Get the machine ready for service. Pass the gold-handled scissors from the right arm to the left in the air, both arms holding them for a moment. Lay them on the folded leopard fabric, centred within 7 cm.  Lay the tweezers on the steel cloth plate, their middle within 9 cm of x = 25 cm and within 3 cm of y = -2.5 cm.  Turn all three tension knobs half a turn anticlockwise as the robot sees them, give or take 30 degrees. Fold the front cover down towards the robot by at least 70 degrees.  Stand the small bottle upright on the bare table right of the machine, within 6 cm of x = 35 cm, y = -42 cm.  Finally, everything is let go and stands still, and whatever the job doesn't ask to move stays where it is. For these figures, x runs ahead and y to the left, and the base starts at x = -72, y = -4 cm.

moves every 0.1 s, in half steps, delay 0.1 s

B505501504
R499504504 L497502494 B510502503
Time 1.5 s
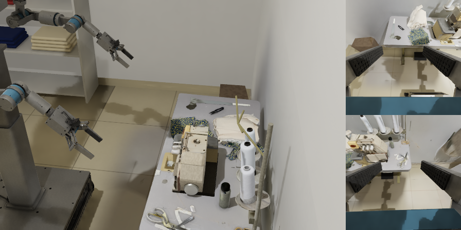C535 R430750552572568488484500401092e289702571 L444764753573568489485499401093e302705781 E500547

R499504504 L497502496 B515503503
B518504503
B519505503
L499502496 B519505504
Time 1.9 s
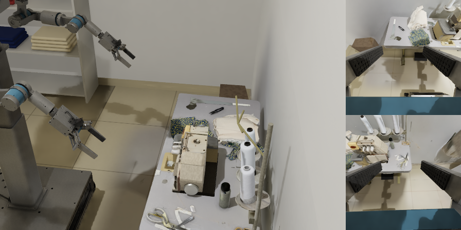C535 R433750552572568488484500401092e292702571 L447764754573567489486499401093e305705781 E500547

B519505504
B519505503
B519505503
B519505503
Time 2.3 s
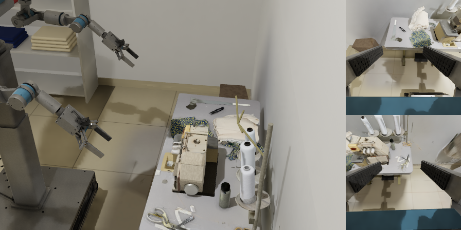C535 R440750554572568489485500401092e298702572 L452764755573567489486499401093e309705782 E500547

B519505504
B519505504
B519505504
B519505503
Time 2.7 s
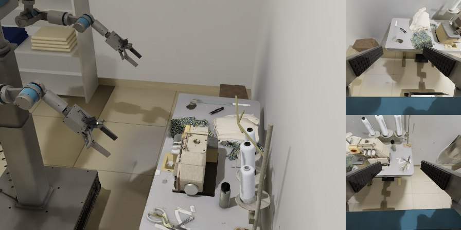C535 R446751555572568489485500401092e303702572 L456764757573567490487499401093e314705782 E500547

B519504503
B520504503
B520504503
B520505504
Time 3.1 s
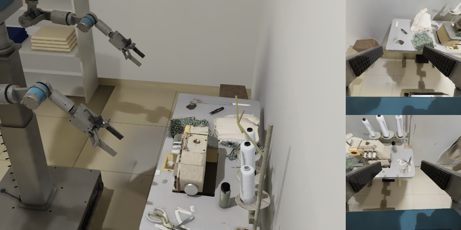C535 R451751556572568489486500401092e309702572 L461764758573567490488499401093e318705782 E500547

B519505504
B519505503
B519505503
B519505503
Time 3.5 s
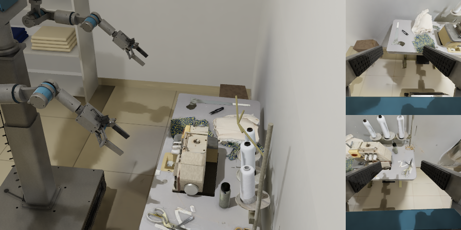C535 R457751557572568490487500401092e315702573 L465764759573567491488499401093e322705783 E500547

B519505504
B519505504
B519505503
B519505503
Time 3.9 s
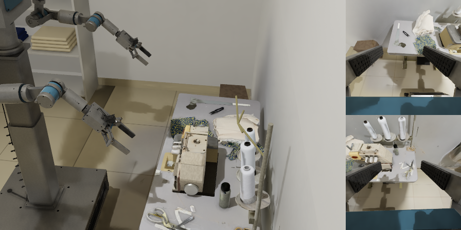C535 R462751559572568490487500401092e320702573 L469764760573567491489499401093e326705783 E500547

B519505503
B519505504
B519505504
B519505504
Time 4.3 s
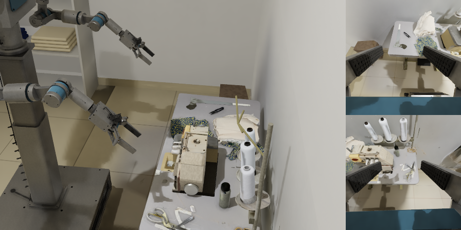C535 R468751560572568491488500401092e325702574 L473764762573567492489499401093e330705784 E500547

B520504503
B520504503
B520504503
B519505503
